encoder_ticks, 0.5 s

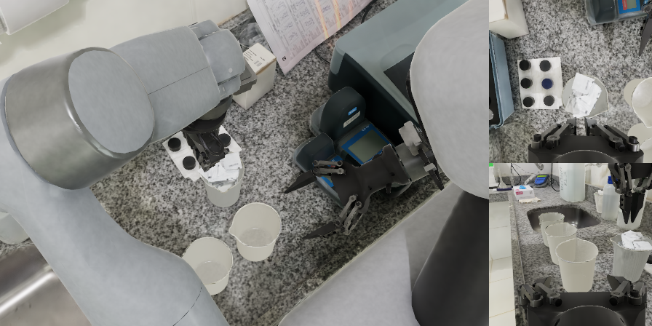R joints 20 -9 -97 132 46 9 -21, 269 -89 85, 31 84 -44, 94 -35 -1, 89. L joints 108 91 -70 -99 -88 38 31, 419 -10 129, 8 0 -100, -99 11 -8, 15. Camera -8 238 1016, 38 -30 -87, -62 -79 0
2277,1949,939,3550,2570,2146,1808,89,3277,3079,1251,925,1052,2477,2406,15

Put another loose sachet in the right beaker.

2277,1949,939,3550,2570,2146,1808,89,3284,3089,1246,938,1044,2485,2405,16
